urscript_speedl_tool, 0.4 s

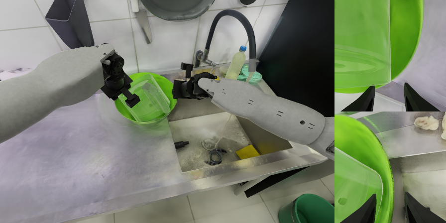R 48 513 507, -33 74 59, 94 28 18, 35. L -186 473 451, -14 95 28, -69 11 -72, 36. Base. Head -12 52. Camera 652, 1 79 61, 100 -1 0

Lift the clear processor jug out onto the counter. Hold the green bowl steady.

speedl(in_tool([0.019, 0.016, 0.035, -0.05, 0.02, 0.03]), a=5) # right
rq_move(152) # right
speedl(in_tool([-0.013, 0.004, 0.040, 0.00, -0.01, -0.03]), a=5) # left
rq_move(152) # left
set_base([0.000, 0.000, 0.000])
set_head([0.00, 0.00])
